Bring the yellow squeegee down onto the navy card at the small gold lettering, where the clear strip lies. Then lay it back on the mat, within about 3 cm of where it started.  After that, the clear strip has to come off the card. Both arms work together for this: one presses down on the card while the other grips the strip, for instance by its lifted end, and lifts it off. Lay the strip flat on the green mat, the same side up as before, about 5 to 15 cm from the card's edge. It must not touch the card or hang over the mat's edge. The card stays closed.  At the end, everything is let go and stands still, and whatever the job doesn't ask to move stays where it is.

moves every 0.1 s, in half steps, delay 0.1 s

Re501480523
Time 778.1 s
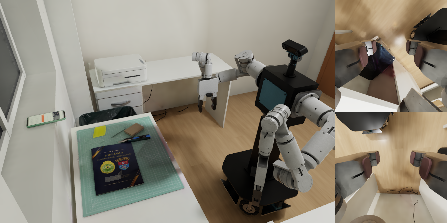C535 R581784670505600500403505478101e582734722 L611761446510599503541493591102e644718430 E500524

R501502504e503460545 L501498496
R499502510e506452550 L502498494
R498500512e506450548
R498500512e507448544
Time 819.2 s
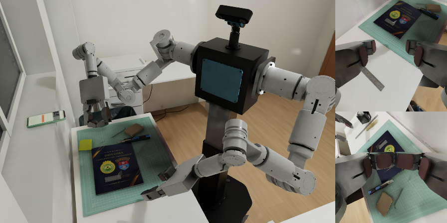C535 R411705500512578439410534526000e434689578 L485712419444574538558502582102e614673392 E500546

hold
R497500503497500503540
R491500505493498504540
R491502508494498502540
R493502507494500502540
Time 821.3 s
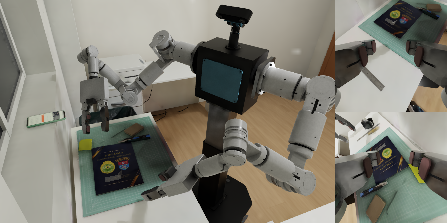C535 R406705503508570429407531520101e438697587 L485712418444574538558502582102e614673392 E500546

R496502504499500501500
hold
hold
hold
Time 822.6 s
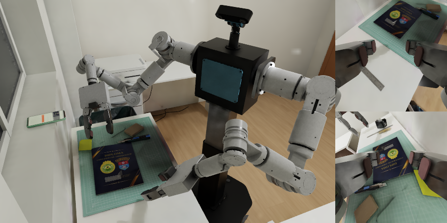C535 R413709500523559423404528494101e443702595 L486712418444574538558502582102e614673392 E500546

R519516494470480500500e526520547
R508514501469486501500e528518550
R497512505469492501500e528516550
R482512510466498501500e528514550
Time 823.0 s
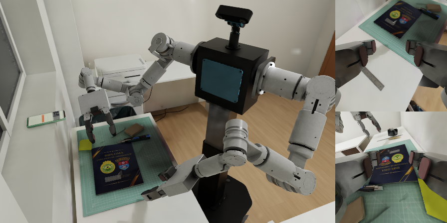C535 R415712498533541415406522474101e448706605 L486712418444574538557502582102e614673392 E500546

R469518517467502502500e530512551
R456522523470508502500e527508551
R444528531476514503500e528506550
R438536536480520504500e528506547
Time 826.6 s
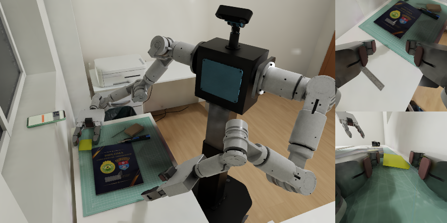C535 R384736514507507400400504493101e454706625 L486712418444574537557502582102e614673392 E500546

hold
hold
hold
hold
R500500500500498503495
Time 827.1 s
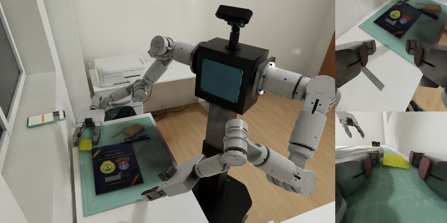C535 R384736514507507400400504493101e454706625 L486712418444574537557502582102e614673392 E500546

R500500500500498503495
R500488500500500500495
R504478502500500500495
R507476502500498500495
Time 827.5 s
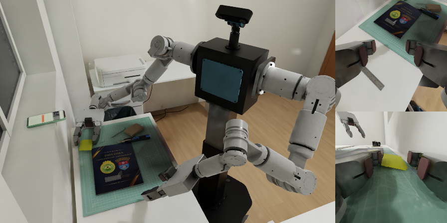C535 R384735514508507401400503492090e453706624 L486712418444574537557502582102e614673392 E500546

R507476502500498500495
R504476502500500500495
R504476502500500500495
R504488502501500501495
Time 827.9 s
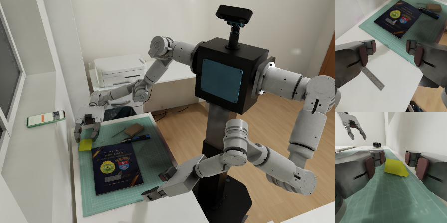C535 R385730514509507401400503492075e455706626 L486712418444574537557502582102e614673392 E500546

R501498501501500501495
R500500500500498500495
R500500500500498500495
R500500500499500501495
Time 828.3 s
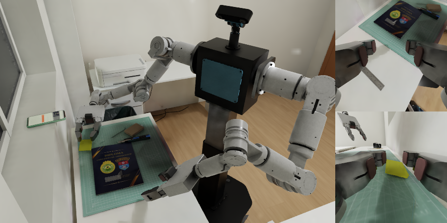C535 R386728515508507401400503492064e456707627 L486712418444574537557502582102e614673392 E500546

R500498500499500501495
R500500500500500500495
R500500500500500500495
R500500500500500500495
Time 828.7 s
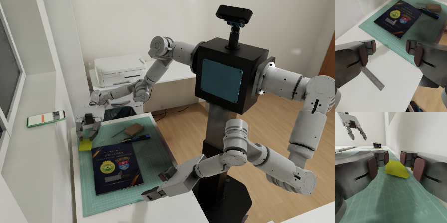C535 R386728515508507401400502492050e456707627 L486712418444574537557502582102e614673392 E500546

R500498500500500500495
R500500500500500500495
R500500500500500500495
R500498500500500500495
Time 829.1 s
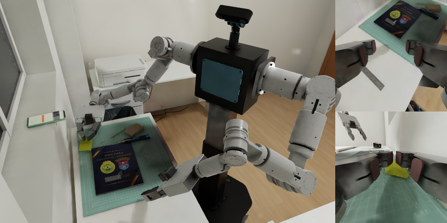C535 R386728515508507401400503492021e456707627 L486712418444574537557502582102e614673392 E500546

R500498500500500500495
R500500500500500500495
R500500500500500500495
R500498500500500500495
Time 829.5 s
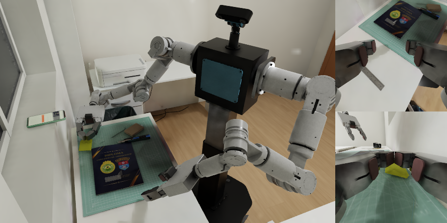C535 R386728515508507401400503492012e456707627 L486712418444574537557502582102e614673392 E500546

R500500500500500500495
R500500500500500500496
hold
hold
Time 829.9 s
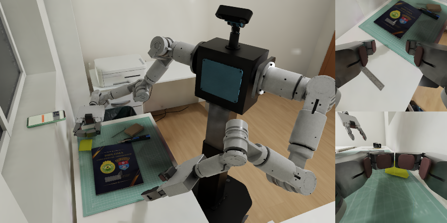C535 R386728515508507401400503492000e456707627 L486712418444574537557502582102e614673392 E500546

hold
R500500500500500500509
hold
R500498500500500500509
hold
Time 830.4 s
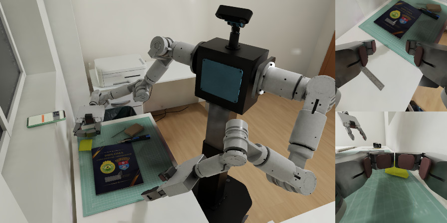C535 R386728515508507401400503492001e456707627 L486712418444574537557502582102e614673392 E500546

R500500500500500500496
hold
hold
hold
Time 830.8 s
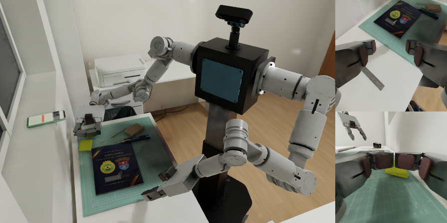C535 R386728515508507401400503492000e456707627 L486712418444574537557502582102e614673392 E500546

hold
R500500500500500500509
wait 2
R500498500500500500509
hold
R500500500500500500496
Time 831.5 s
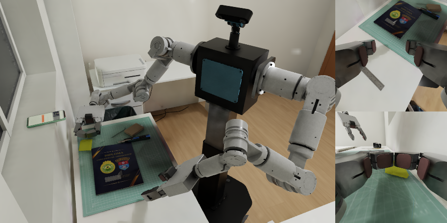C535 R386728515508507401400503492003e456707627 L486712418444574537557502582102e614673392 E500546

hold
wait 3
R500498500500500500509
hold
hold
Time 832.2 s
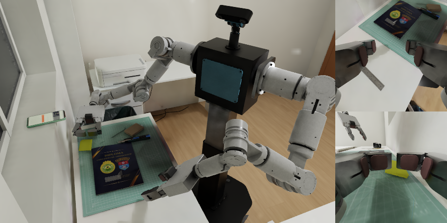C535 R386728515508507401400503492000e456707627 L486712418444574537557502582102e614673392 E500546

R501500499500500500509
hold
R500498500500500500496
hold
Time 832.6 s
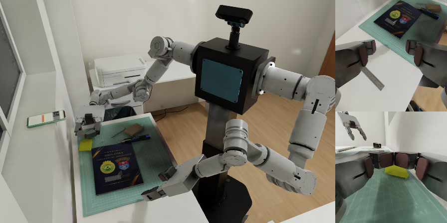C535 R386728515508507401400502492002e456707627 L486712418444574537557502582102e614673392 E500546

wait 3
R500500500500500500509
hold
hold
R499500501500500500509
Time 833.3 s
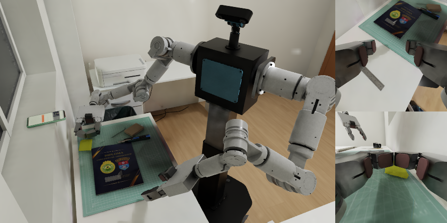C535 R386728515508507401400502492002e456707627 L486712418444574537557502582102e614673392 E500546

hold
R500498500500500500496
hold
hold
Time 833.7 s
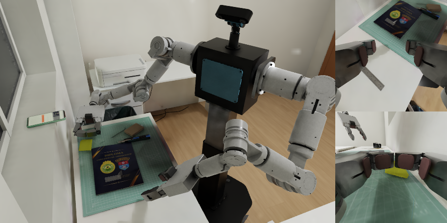C535 R386728515508507401400503492000e456707627 L486712418444574537557502582102e614673392 E500546

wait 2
R500500500500500500540
R500500500500500500540
R500500500500500500540
R500500500500500500540
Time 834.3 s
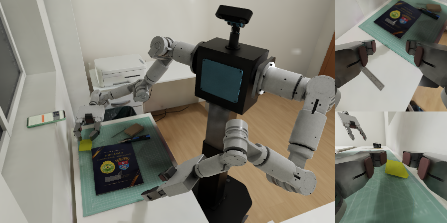C535 R386728515508507401400503492043e456707627 L486712418444574537557502582102e614673392 E500546

R500498500500500500540
R500498500500500500527
R500500500500500500512
hold
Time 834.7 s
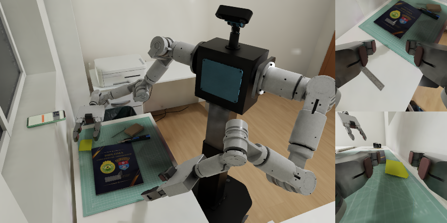C535 R386728515508507401400503492100e456707627 L486712418444574537557502582102e614673392 E500546

hold
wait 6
R500506497
R502512496
R499512496
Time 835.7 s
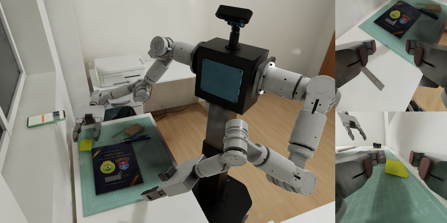C535 R386729515508507401400503492101e456707626 L486712418444574537557502582102e614673392 E500546

R499510496
R500510497
R501506499
R500504500
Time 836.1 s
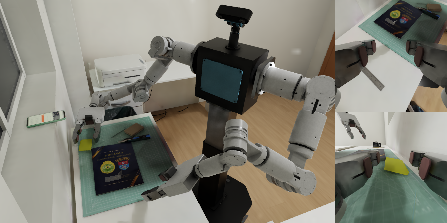C535 R385731514508507401400502492101e456707626 L486712418444574537557502582102e614673392 E500546

R500506500
R499506499
R499506499
R500506500
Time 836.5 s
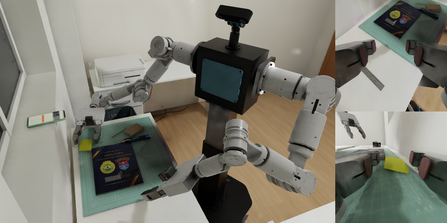C535 R385733514508507401400503492101e455707625 L486712418444574537557502582102e614673392 E500546

R500504500
R500504500
hold
R500502500
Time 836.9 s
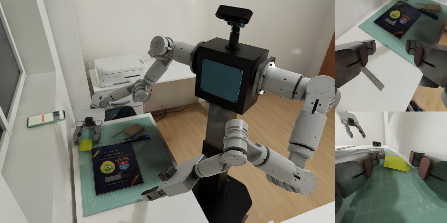C535 R385734514508507401400503492101e455707625 L486712418444574537557502582102e614673392 E500546

R500504500
R500504500
R500504500
R500504500
